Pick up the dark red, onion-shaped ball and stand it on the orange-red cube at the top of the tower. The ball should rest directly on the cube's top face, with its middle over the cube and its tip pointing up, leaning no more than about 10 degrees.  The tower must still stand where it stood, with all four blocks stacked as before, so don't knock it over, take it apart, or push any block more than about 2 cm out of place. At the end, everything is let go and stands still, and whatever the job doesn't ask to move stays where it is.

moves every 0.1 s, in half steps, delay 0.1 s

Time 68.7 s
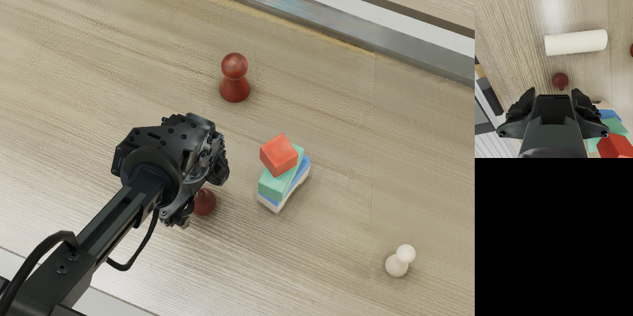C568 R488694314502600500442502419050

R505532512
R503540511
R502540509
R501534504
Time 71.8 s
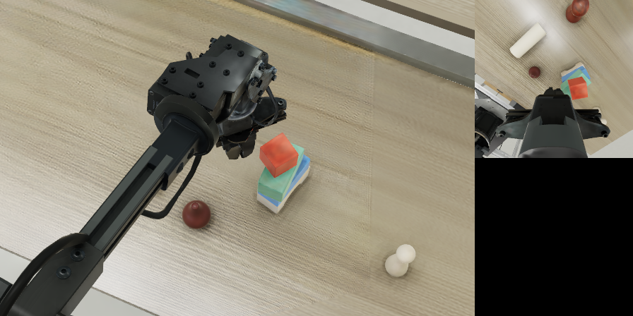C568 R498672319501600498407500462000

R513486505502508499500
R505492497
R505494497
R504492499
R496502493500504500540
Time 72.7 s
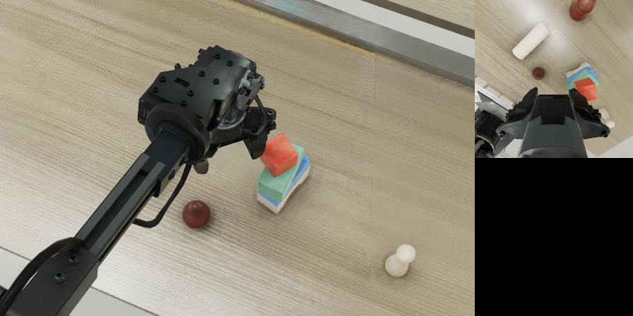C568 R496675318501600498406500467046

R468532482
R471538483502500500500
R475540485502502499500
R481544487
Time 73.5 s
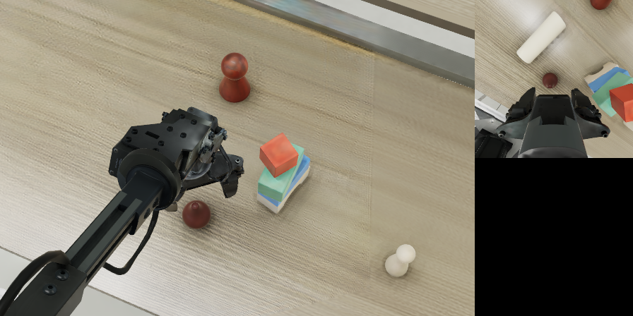C568 R489690313503600502404503471049

R496556493
R496550493
R496544493
R498534493
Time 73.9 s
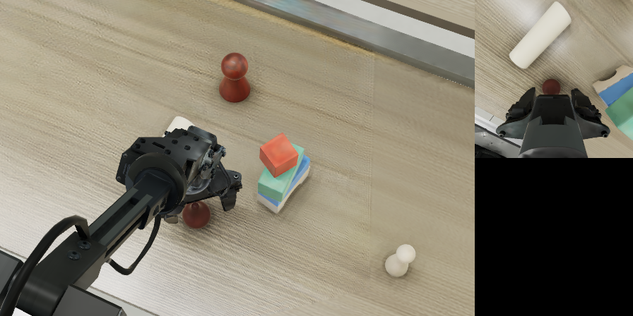C568 R488700313503600501404503472049

R498526493
R498516493
R497508495
R499504496
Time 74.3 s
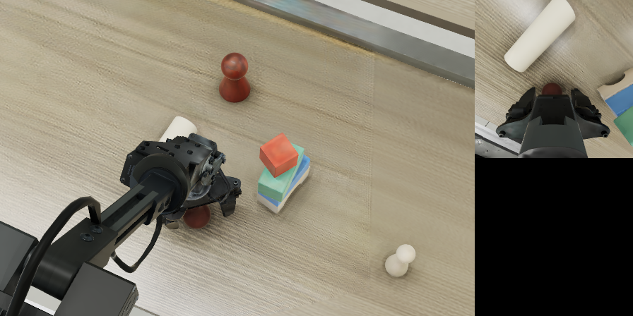C568 R488703313502600501404502472049

R499502496
R499502498
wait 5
R497504505
R495508513
R493510511
R495508511
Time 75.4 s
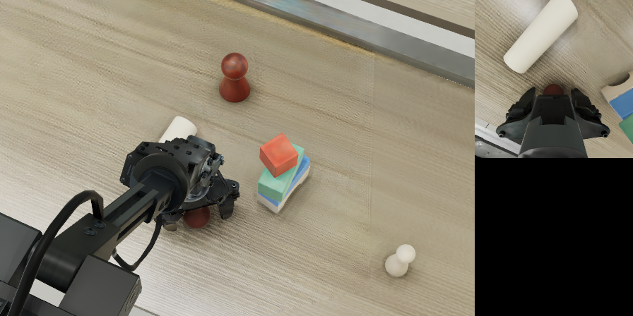C568 R488705313502600499404501473049

R498502510
R499500506
R500496508
R500498508
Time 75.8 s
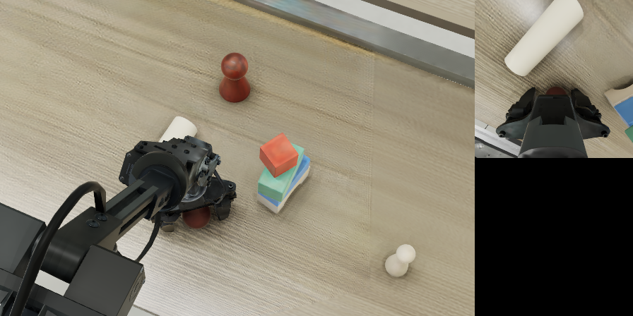C568 R487706313501600498404501473049

R500498506
R502496509
R500496506
R501498504
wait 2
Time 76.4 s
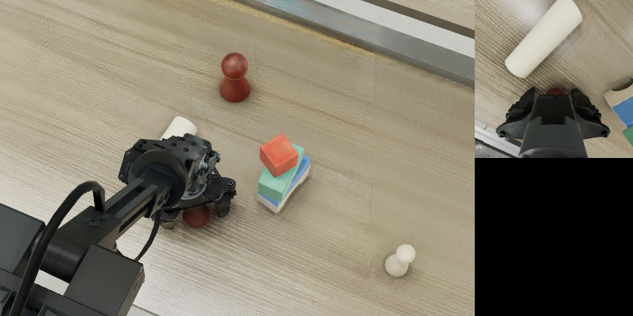C568 R487706314502600499404501472049

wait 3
R500500500500500500460
R500500500500500502460
R500500498500502502464
R500500500500502500469
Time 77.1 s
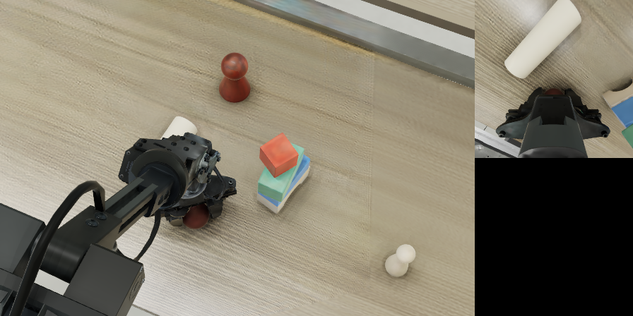C568 R487706314502600499404502472031

R500500500500500500469
R500500498500500500469
R498486500
R498468500
R498438500502504500490
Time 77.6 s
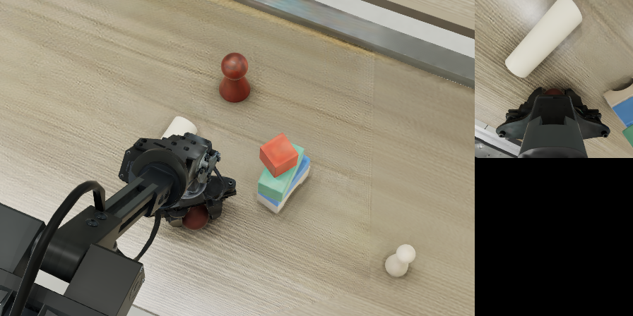C568 R487706314501600498404501472031

R497414505504508499490
R505392512507514498490
R513380514507516498490
R540388520507518498490
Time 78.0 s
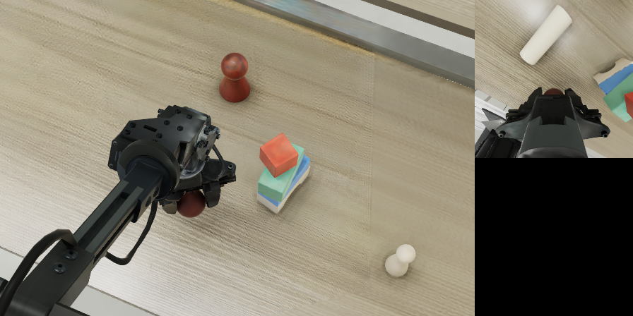C568 R487689313500600495402499478031

R564402526507518498490
R580438526505518497490
R585466523502516499490
R574494516498514501490
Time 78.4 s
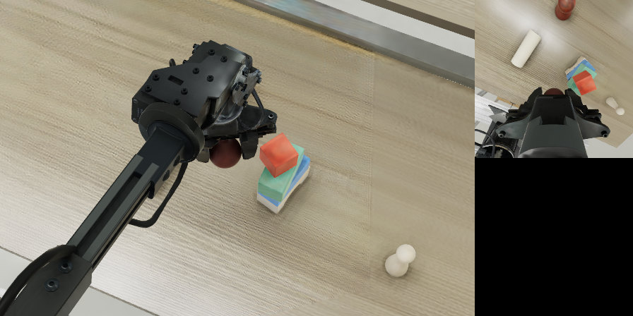C568 R496671319503600500401503488031

R565510514498512501490
R544518507497508503490
R528522505497506503490
R514512501
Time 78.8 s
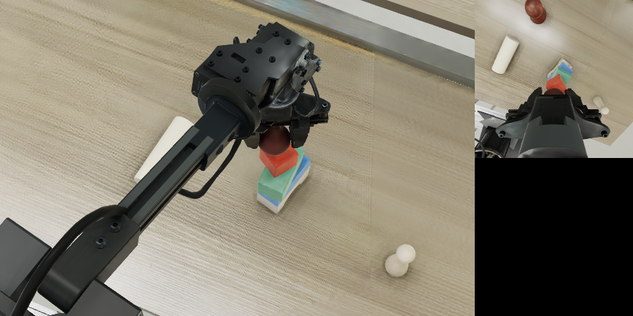C568 R508672323502600498400502495031

R507506498
hold
hold
hold
hold
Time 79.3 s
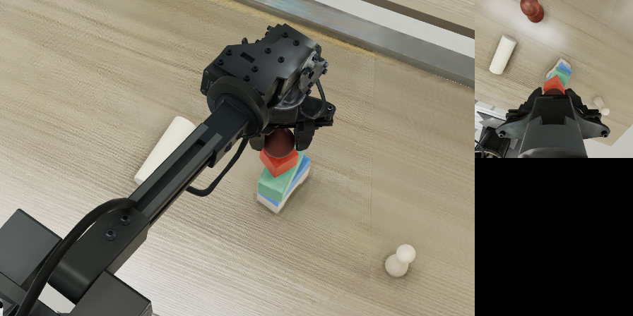C568 R509673323501600497400501496031

hold
hold
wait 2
R500504500
R499512498
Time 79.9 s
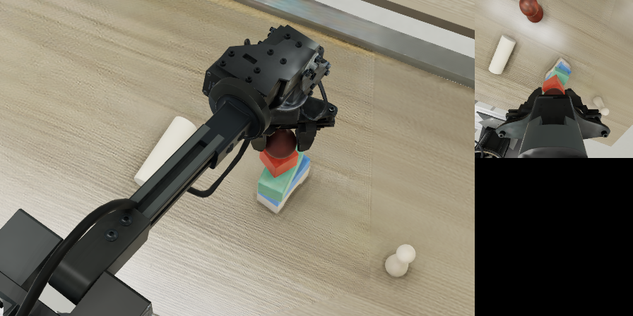C568 R510673322501600498400501496031

R497516497
R497520495
R495520495
R495516495
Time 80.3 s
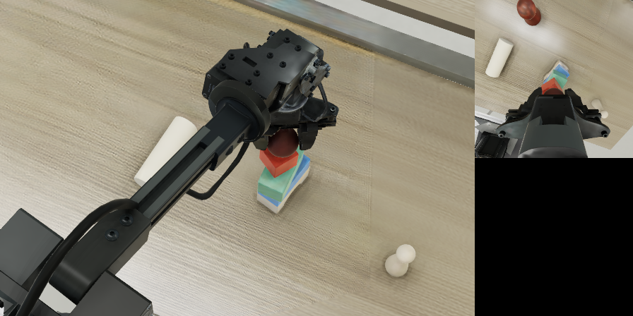C568 R510675323503600500400503496031

R495510497
R497508497
R497506495
R497506495
R497506497
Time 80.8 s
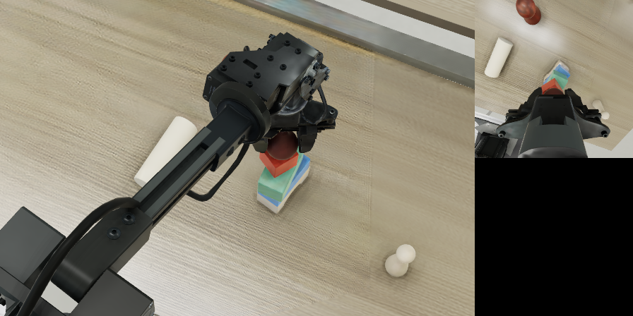C568 R510676323502600499400502496031

R497506497
hold
hold
hold
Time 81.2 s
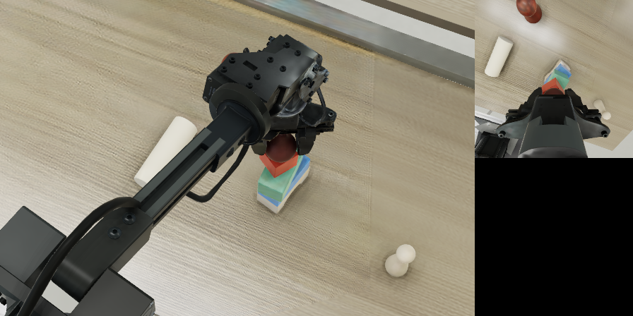C568 R510677323502600499400502496031

R500500500500500500514
R500500500500500500512
R500500500500502500510
hold
hold
